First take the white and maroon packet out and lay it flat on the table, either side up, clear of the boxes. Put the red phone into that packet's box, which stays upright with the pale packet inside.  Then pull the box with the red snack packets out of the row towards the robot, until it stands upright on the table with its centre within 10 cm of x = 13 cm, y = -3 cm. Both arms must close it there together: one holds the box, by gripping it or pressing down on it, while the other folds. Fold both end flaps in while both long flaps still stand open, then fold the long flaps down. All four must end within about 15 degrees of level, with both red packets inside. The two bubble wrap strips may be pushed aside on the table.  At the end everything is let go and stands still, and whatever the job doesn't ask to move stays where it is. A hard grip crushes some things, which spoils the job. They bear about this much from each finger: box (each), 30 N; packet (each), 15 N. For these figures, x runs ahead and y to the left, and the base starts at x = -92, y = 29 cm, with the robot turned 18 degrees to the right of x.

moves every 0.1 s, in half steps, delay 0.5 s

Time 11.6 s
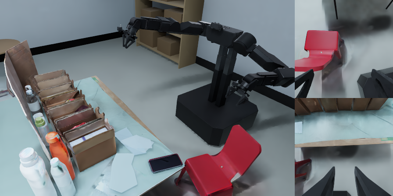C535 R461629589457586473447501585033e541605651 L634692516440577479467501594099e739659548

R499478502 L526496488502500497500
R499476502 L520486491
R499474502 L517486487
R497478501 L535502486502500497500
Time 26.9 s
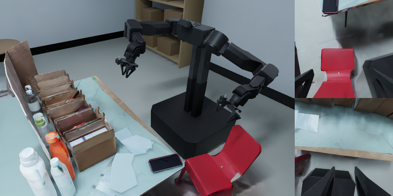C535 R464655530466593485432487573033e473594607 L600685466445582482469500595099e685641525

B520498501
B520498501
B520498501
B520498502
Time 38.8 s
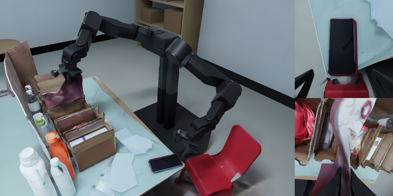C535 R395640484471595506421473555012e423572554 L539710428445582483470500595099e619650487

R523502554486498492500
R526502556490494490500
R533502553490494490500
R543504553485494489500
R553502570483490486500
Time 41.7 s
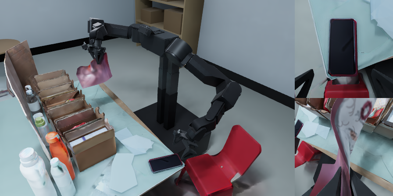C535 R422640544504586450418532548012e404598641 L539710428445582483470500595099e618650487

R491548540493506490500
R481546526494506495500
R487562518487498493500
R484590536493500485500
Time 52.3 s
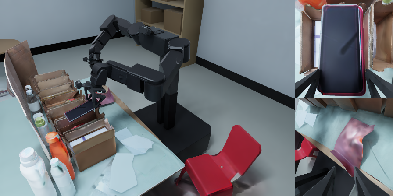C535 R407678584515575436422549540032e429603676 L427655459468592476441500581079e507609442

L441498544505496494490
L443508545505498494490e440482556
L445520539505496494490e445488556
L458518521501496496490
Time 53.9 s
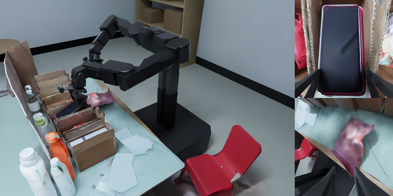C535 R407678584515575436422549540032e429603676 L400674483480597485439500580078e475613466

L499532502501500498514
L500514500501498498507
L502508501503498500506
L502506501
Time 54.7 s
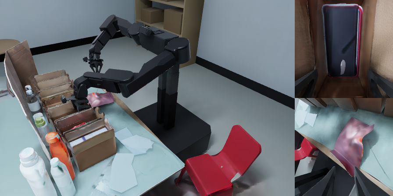C535 R407678584515575436422549540032e429603676 L399689483480597484440501580085e474623468

L502418504
L500394497
L511412491496514502460e519442474
L523436492496528499460e530454465
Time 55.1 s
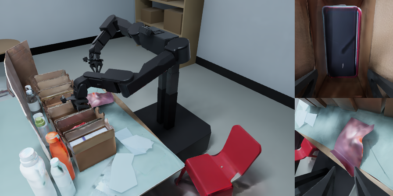C535 R407678584515575436422549540032e429603676 L399689483481597485439500579085e474622468

L533472484497534498461
L539492484498536496481
L539500484498536496500
L538500485495536497500
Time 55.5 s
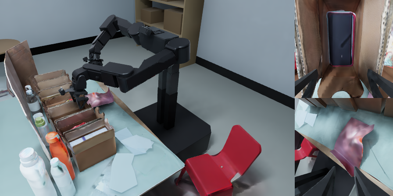C535 R407678584515575436422549540032e429603676 L400674485481597486441500580078e475614466

L536498484495536497500
L536498484495536497500
L537498480497534498500e539470474
L536500481497536498500e537470475
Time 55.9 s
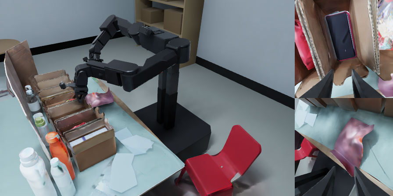C535 R407678584515575436422549540032e429603676 L405669483479597490462501592031e481609459

L535496478494536498500
L534500480495534497500
L537502482495534497500
L534500480495534497500
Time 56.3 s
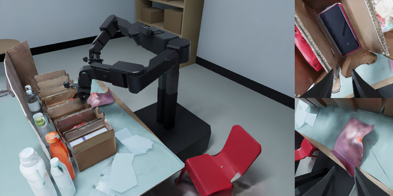C535 R407678584515575436422549540032e429603676 L411669482479598495488502599031e488607453

L537498480495534497500
L535500478495534497500
L535500478497534498500
L532500479497534498500
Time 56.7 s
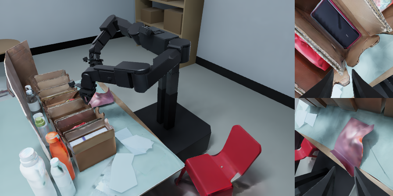C535 R407678584515575436422549540032e429603676 L416669480480598499515504599031e495603449

L533500477497534498500e524478490
L532500476495532497500e522478494
L528498471494528498500
L523500475496522499500
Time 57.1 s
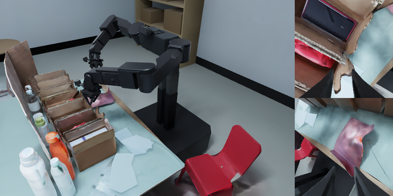C535 R407678584515575436422549540032e429603676 L423669479482598503541505591031e500601446

L521502478497518498500
L511500481498508499500
L508498481497506500500
L516500482497512500500
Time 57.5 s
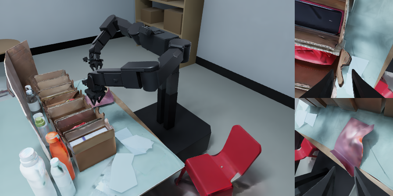C535 R407678584515575436422549540032e429603676 L429669478485599506565505576031e504598444

L518500481497514498500
L517500480497514498500
L510498483497508500500
L504498483
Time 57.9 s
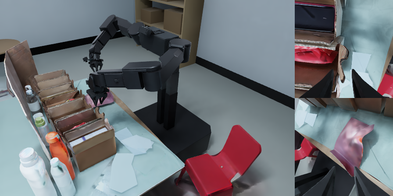C535 R407678584515575436422549540032e429603676 L432669476487599507574505567031e506598443

L505500486
L503500490
L503500490
L503498490
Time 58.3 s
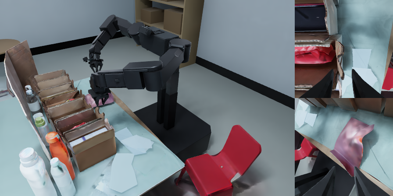C535 R407678584515575436422549540032e429603676 L434670475489599508581504558031e507597443

L503500490
L502500494
hold
hold
hold
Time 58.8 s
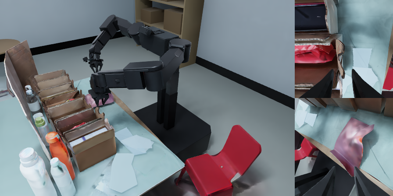C535 R407678584515575436422549540032e429603676 L435669474489599508581505558031e507597443

L497526498
L494550498
L494572498
L498584503502498494500
L491578509
L486570512
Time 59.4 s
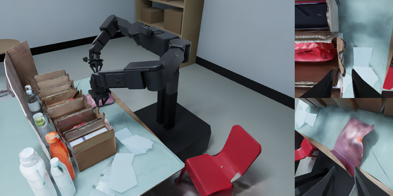C535 R407678584515575436422549540032e429603676 L435669473488599507581506558031e508597442

L489562509
L491560509e483548507
L496538509501502498474e489536505
L496520517506500499474
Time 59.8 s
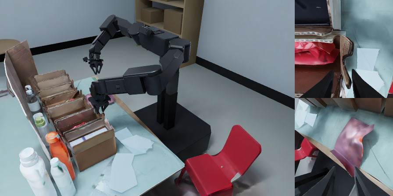C535 R407678584515575436422549540032e429603676 L433680470487599506580507560031e506603443

L492502514503502500487
L491500513
L490500515
L491500516
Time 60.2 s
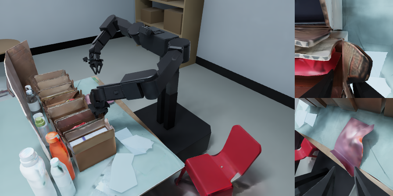C535 R407678584515575436422549540032e429603676 L432691469488599505580506560025e502609444

L517496527
L545492537502504501500
R505496479502498501507 L568494549503508500500
R511492457504496501507 L574498548
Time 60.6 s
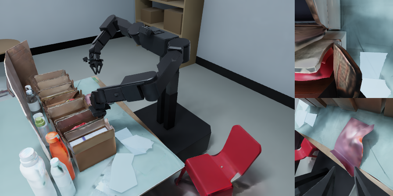C535 R407678584515575436422549540032e429603676 L432692470489599506580505560003e502611444

R519484442502494501500 L565500547
R525478427502492501500 L566502549e542522483
R526478425504492501500 L567504548e543526484
R528474417502490501500 L567504548
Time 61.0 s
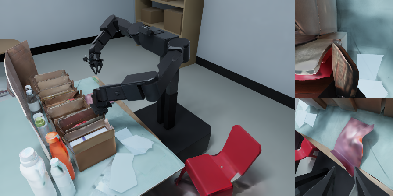C535 R407679585514576436423549541033e428604675 L435691474488599506580506559003e504611443

R530474416503490500500 L564502548
R525474420504492501500 L561500546502502501500
R527474418502492501500 L559502545
R528476419502492501500 L555504547503500500500
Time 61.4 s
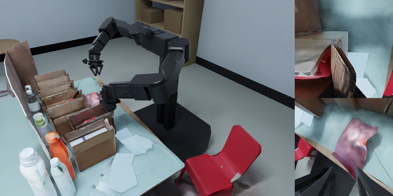C535 R409678576514580442422545544038e424607671 L446690482489599506580506559003e511612440

R529478422504492501500 L548504547501496498500
R526476423504492501500 L544504549501496498500
R527476421504492501500 L536502553503494500500
R525478424504492501500 L527502559503492500500
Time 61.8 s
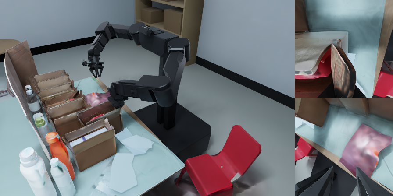C535 R413674562516583447421543544038e415613661 L456690490488599506580506560003e517615438

R525480424506492499500 L521502564503492500500
R521482426507496500500 L512502570503490500500
R515484424509496501500 L506500568503488500500e437514526
R518488427510494500500 L501500567504488501500e432506530
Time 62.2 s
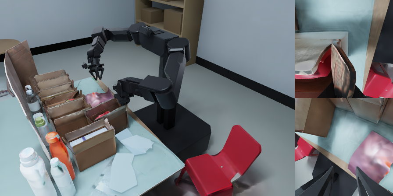C535 R418671548517586452419540543038e405617646 L463690497488599505576506565003e517619438

R515490427510496500500 L502500563501490498500
R514490429508498499500 L498500558501488498500
R513490433507498500500 L499504553501488498500
R507496453 L504506542e449492530
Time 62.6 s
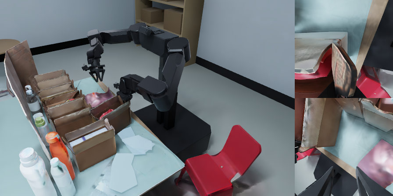C535 R423666534518588457417538542038e399618629 L465691506487599503566506575003e512623440

R500502480 L504504540501496498500e445482532
R495506497 L501500530496492499500
R493506500 L497502535500494500500
R493506500 L501504533502496501500
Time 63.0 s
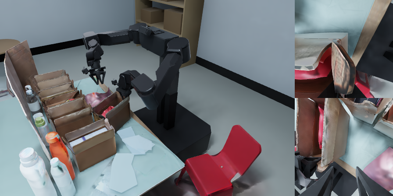C535 R427663520520591463416535541038e396616611 L462690516486599502556506583003e499625447

R494506501 L506506519e473486520
R494506501 L507508517501500498500e472480519
R496504499 L505504511
R497502500 L498504516499498502500
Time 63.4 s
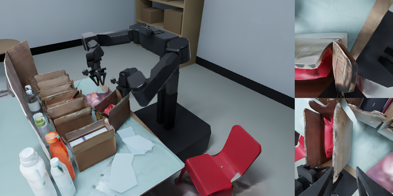C535 R428662515520591463415535540038e395615604 L461690522486599501549506587003e490625453

L498506516498496499500
L500508517498498499500e478498521
L502508514e481494516
L505508506
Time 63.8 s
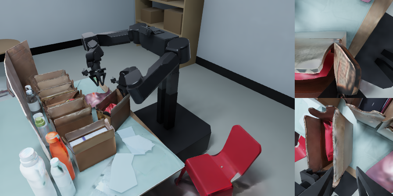C535 R428663515520591464415535540038e395615604 L461691526487599502546505589003e485624457

hold
L502502497
L502502497
L502502497
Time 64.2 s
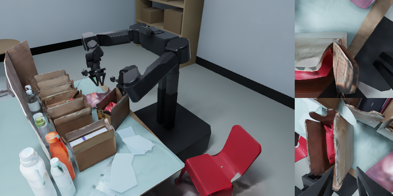C535 R428663515520591464416535541038e395615604 L460691530486599501543505590003e482624460

hold
hold
hold
L500502500500498500517
L500502500500498500517
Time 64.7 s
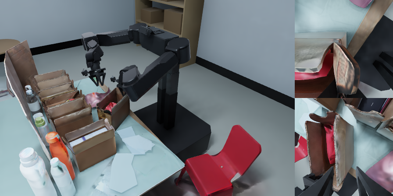C535 R428663515520591464416535541038e395615604 L461692530486599501544505590003e481624461

L502502501501500498510
hold
hold
hold
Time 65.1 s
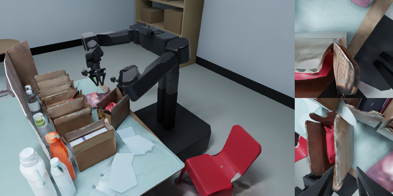C535 R428663515520591464416535541038e395615604 L461692530486599500543506590006e481623461

R516520492508500503500 L503482500
R532536483514498505500 L506462499
R551548473515492506500 L504438501
R548552471514492508500 L506428502
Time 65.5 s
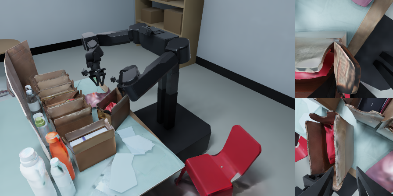C535 R428663515520591464416535541038e395615603 L461692530487599500543505590019e481623461

R530558479508496503500 L508426503e500432497
R517564483504498498500 L509426501e501426498
R507570493503500492500 L513444519491518513481
R502570497501500491500 L530474541485528514481
R502544497 L535496540488528506493
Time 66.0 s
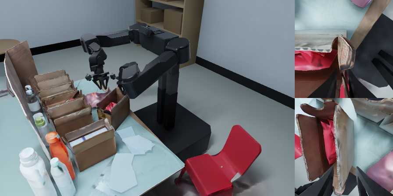C535 R433669514517595473414528544038e396615596 L462684529488599500543505590019e480618461

R500542497501502496500 L530516524493520503500
R499540494498500496500 L517528507494510505500e474496536
R498546499 L520530510492510501500e471500541
R499538502500502497500 L516524509494508498500
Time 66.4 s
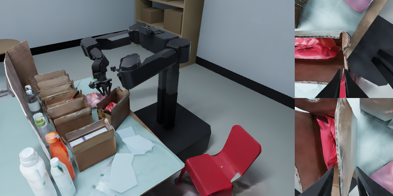C535 R436679511519595476414528542038e397620590 L463672530483599497545510589003e479605462

R497528500 L506522502
R499524502500502497500 L504524498
R496524502 L504524498
R496524502 L503524500
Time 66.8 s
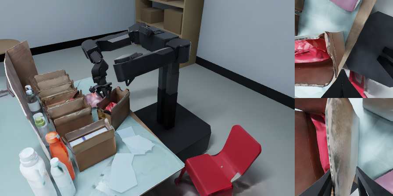C535 R437685510522594475415531542038e398625590 L467675536479598494555517582000e471603472

R496524502500502497500 L501522498
R496524502 L501522498
R495522504 L500516500
R496514502500502500469 L500512500
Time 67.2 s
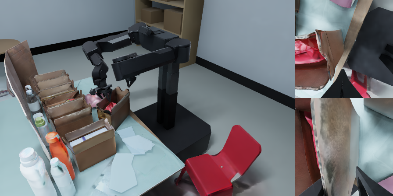C535 R437689510524594474415533541038e398628591 L469678536479597493557518580000e468604475

R497512500500502500469 L499508502
R497512500500502500482 L499508502
R499510502 L499508502
R499510502 L500508500
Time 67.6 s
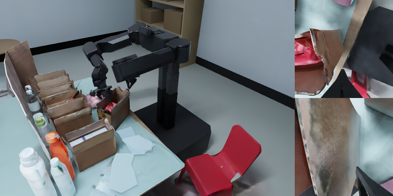C535 R437691510525593474416534541038e398629591 L469681536479597493557518580000e468606476

R499508502 L500506500
R499508502
R499508502
R499508502
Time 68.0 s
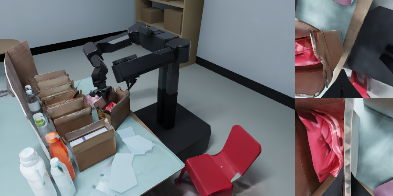C535 R437691510525593473416534541004e398630591 L469681536479597493557518580000e468607476

R499508502
R499508502
R499508502
R499508502
R499508502
R499508502
R499508502
R499508502
R499508502
R499508502
R499508502
R499508502 L491502479
R499508502 L480502456
R499508502 L467502432499494502500
R499508502 L463500432498494503500
R499508502 L468510445498494503500
R499508502 L473522451496494502500e536514460
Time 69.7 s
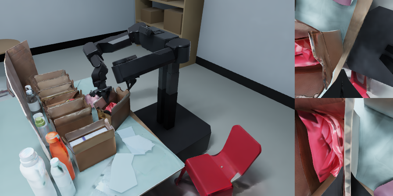C535 R437691510525593473416535541004e398630591 L469682536479598494558517580000e469607474

R499508502 L486530465e524530473
R499508502 L496538478500494497500
R499508502 L501538491
R499508502 L497534490
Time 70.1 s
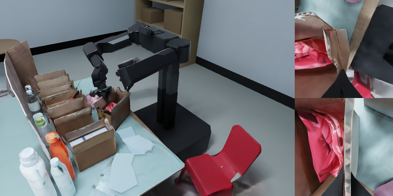C535 R437691510525593473416535541004e398630592 L464683527479598495559516579000e477605464

R499508502 L503492492504490501500e522524479
R499508502 L508452496510480503500e535512468
R499508502 L512418501520470507500
R499508502 L517398507523472509500
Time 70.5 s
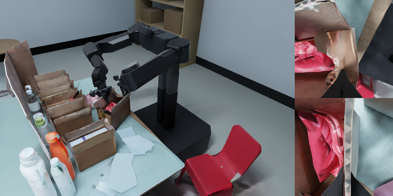C535 R437691510525593473416535541004e398630592 L461688522479597493558518580000e481609459

R499508502 L516412494523472509500
R499508502 L513432475520470507500
R499508502 L514462456516466502500
R499508502 L515478452517468500500
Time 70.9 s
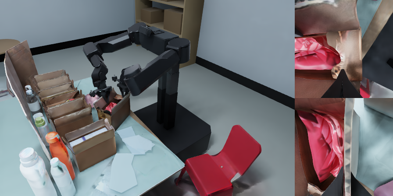C535 R437691510525593473416535541004e399630592 L461686520478597494548516586000e485612456

R499508502 L520494445518466496500
R499508502 L516494440518464498500
R499508502 L505494437517464497500e590514463
R499508502 L499494433518464496500e588510470
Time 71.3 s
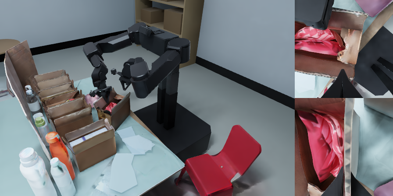C535 R437691510525593473416535541004e399630592 L463671517475597502527505596000e494611449

R499508502 L473490427514466498500
R499508502 L463496427512466494500
R499508502 L466498441509474494500
R499508502 L458498448506480495500
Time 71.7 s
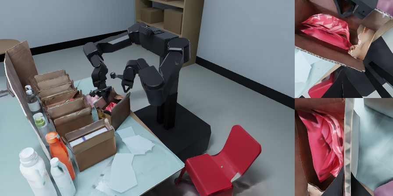C535 R437691510525593473416535541004e399630592 L467670507477597508504492600000e510616440

R499508502 L451502448506484492500
R499508502 L439502444506484492500
R499508502 L434498445505482493500
R499508502 L430494450505484493500e467474508
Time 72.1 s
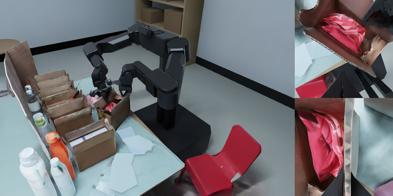C535 R437691510525593473416535541004e399630592 L463669495478597512483484597000e522617436

R499508502 L429490452505488493500e461468509
R499508502 L430498443500486493500
R499508502 L434512448503484492500
R499508502 L446516462503488492500
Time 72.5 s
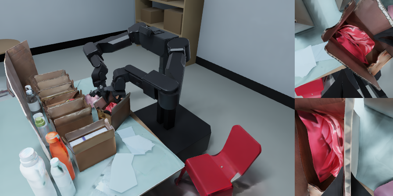C535 R437691510525593473416535541004e399630592 L455671485483598514472482594000e523617436

R499508502 L466534483503494495500
R499508502 L481556499e476516510
R499508502 L501558523e484522508
R499508502 L519548538
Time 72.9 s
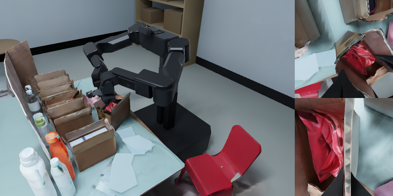C535 R437691510525593473416535541004e399630592 L442671476487598516464480591000e517614438

R499508502 L524522556
R499508502 L530508568
R499508502 L518498554502506501500
R499508502 L515504548502506501500
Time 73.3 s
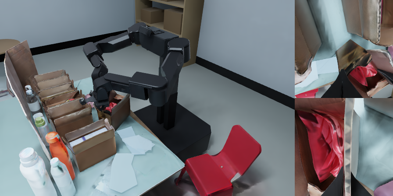C535 R437691510525593473416535541004e399630592 L436678472488598517459479589000e512616440

R499508502 L513510544
R499508502 L514512542503506500500
R499508502 L507514535504506501500
R499508502 L503514524
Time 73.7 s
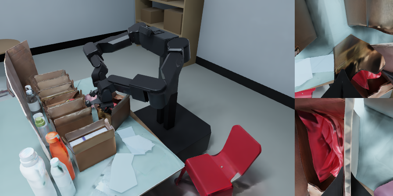C535 R437691510525593473416535541004e399630592 L441684479489598516457481588000e511620440

R499508502 L505516521
R499508502 L503510520
R499508502 L498508516
R499508502 L500510514
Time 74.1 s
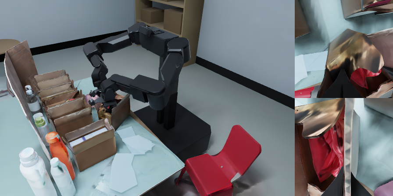C535 R437691510525593473416535541004e399630592 L443686484490598516458481589000e510622441

R499508502 L498512513
R499508502 L499514512
R499508502 L497508510
R499508502 L499504509
